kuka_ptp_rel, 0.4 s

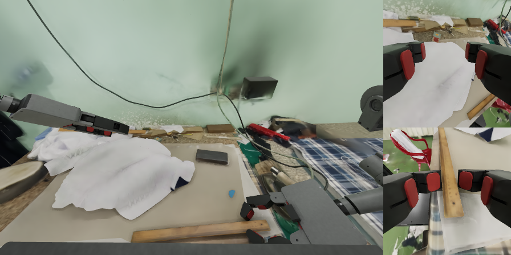R joints 19 87 -110 -105 80 -73 3, 312 -197 26, 1 81 -58, 100 -2 -1, 3. L joints -94 32 83 -112 -143 46 -2, 610 350 247, 53 -48 -70, -36 -87 34, 106. Torso joints 513. Base. Camera 131 -1 608, 82 1 -58, 1 -100 0

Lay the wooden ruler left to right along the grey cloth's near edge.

R: PTP_REL {A1 0.85, A2 0.64, A3 -0.23, A4 -0.41, A5 0.17, A6 0.12, A7 0.32}
R: GRIP(63.3)
